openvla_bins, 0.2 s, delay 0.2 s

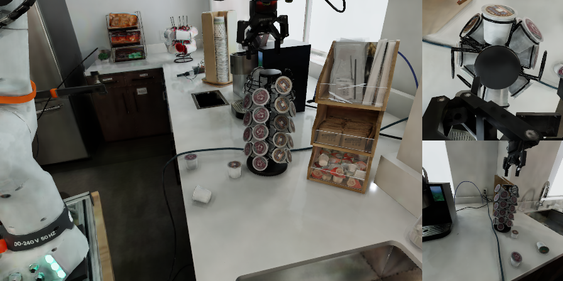R 151 -243 766, 10 88 46, -94 24 -24, 88. Camera 551, -8 -87 -48

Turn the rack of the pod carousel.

132 128 127 128 126 127 255
